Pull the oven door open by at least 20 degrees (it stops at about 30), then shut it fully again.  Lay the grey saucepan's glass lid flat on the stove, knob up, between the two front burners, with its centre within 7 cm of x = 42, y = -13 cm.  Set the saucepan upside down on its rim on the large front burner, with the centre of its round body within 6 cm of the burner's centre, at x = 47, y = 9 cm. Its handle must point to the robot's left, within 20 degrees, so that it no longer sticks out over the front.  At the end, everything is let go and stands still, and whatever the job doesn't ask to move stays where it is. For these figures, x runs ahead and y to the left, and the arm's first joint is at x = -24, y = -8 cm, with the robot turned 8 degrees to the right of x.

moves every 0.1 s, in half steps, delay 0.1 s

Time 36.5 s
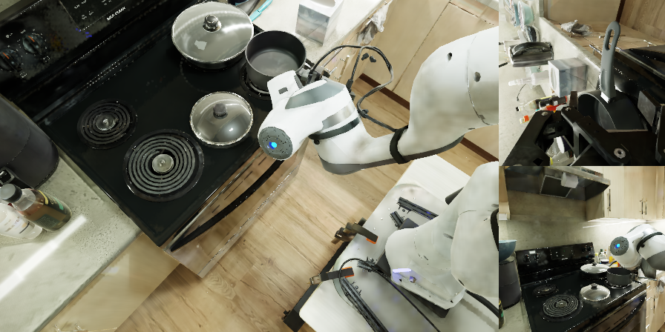C566 R547677387536550578477586455072e603566292

R528500468511488507500e548494470
R521502472503492505500e537496476
R518504477
R515504479
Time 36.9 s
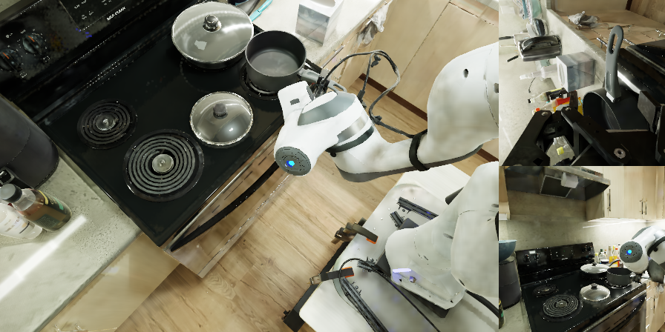C566 R549676385531546583475589461072e607565290

R512506482
R512506482
R512506484
R511504490
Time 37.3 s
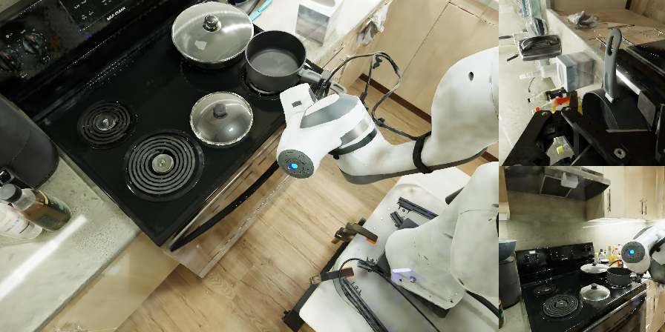C566 R550676384531546583476588460072e608565289

R505502495
hold
hold
hold
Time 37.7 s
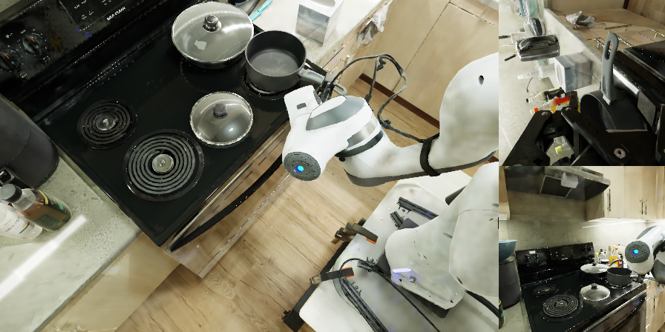C566 R551676382529547583475588459072e610565287

hold
hold
hold
hold
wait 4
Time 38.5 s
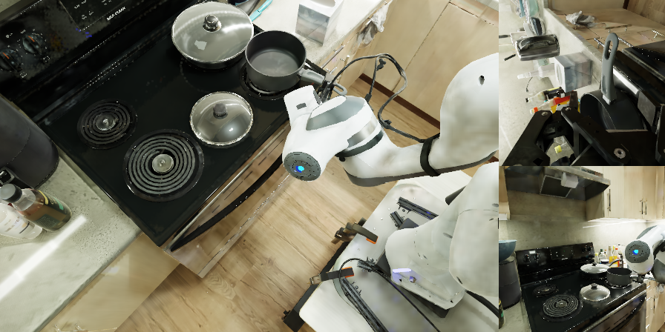C566 R551676382529547583476588459072e610565287

hold
hold
hold
hold
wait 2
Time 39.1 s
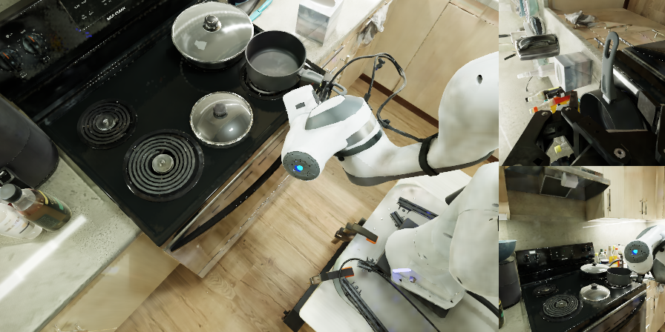C566 R551676383529547583476588459072e610565288

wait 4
R509510504508500494500
R517522508515500487500
R525538516525500481500
R528550519532500477500
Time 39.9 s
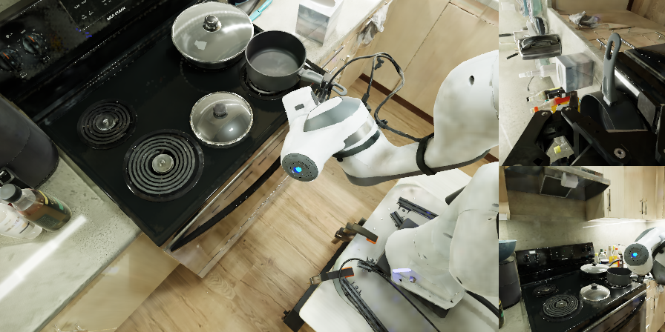C566 R552677384531544584479590461072e607565289

R532560528539498474500
R535566535541498473500
R534562549541498475500
R531558561539498476500
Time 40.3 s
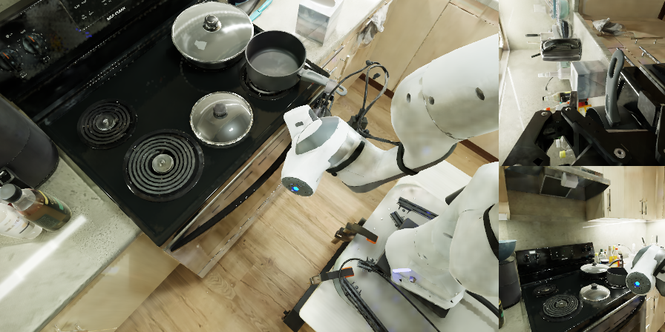C566 R559685388536525590493597476072e593569297

R525544570533498481500
R525534576528498486500
R520520571521498491500
R517510559515498495500
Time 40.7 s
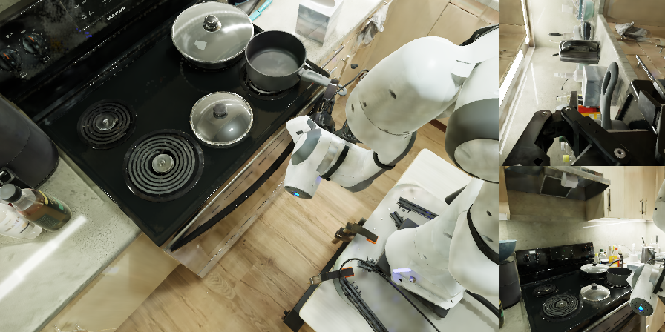C566 R563691395537509593504599489072e578576306

R509500539510498500488
R503494521508498502488
R500492508507498504490
R497490503507498504500
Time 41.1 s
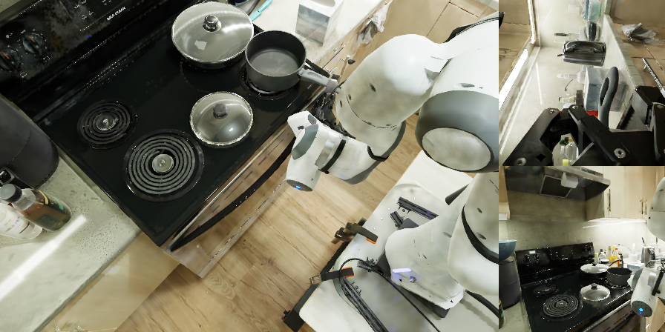C566 R565694402537504593507599493060e574580310

R500492502505498503500
R500492502505498503500
R500494502
R500496500
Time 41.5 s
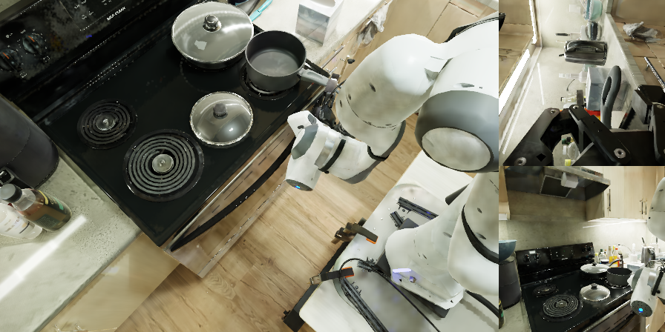C566 R565693403536503593506600494060e573580310

hold
hold
R500500498500500500479
R501500496500500500479
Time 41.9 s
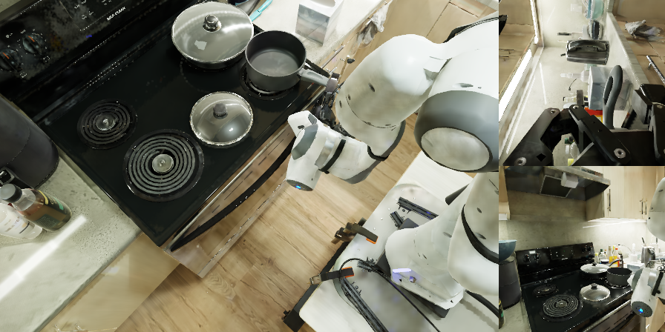C566 R565693403536502593505600496058e573580310

R501500496500500500460
R501500496500500500460
R501498496500500500461
R501498496500500500470
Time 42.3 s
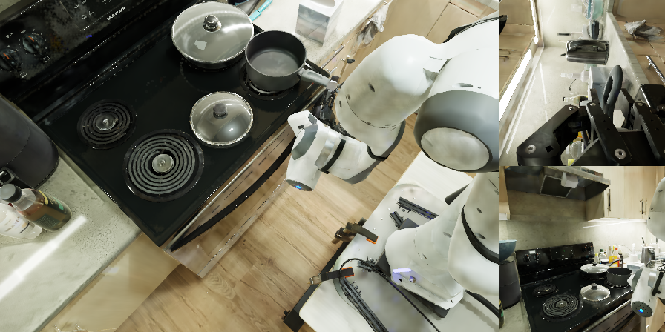C566 R565693403536502593505600496025e573580310

R501498496500500500479
R499500496500500500488
R499498498500500500488
R499498498500500500488
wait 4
R499494498
R499488498
R500474500
R500458500
R500436500
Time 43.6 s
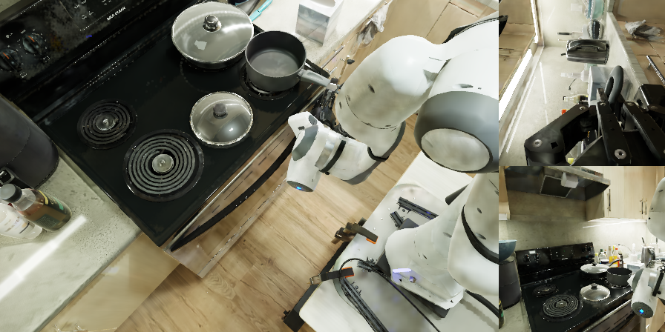C566 R565693402536502593506600496012e574579310

R500416502
R501422502
R503436505
R503456503
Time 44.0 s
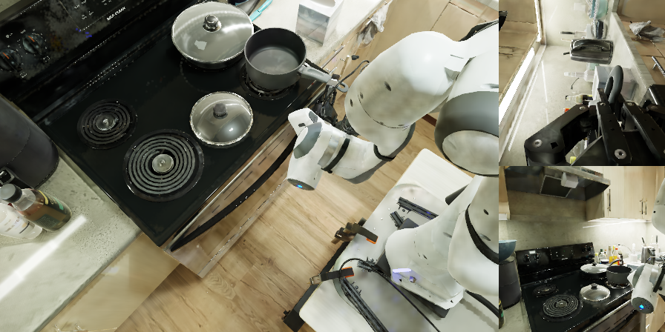C566 R564687402535502593507600495012e577577308

R505470505
R503476507
R502476509
R500476508
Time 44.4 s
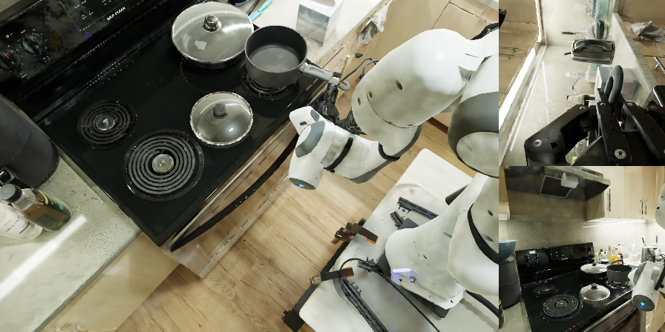C566 R565685401535502593507600495012e580575306

R503480507
R501488504
R502496500
hold
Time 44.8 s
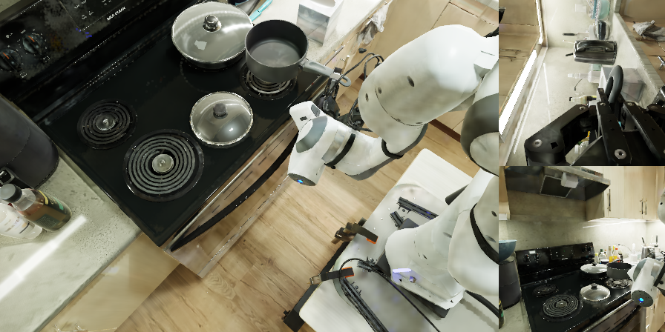C566 R565682403536502593505600496012e582574305

R502506500
R500506500
R500504502
R498504501
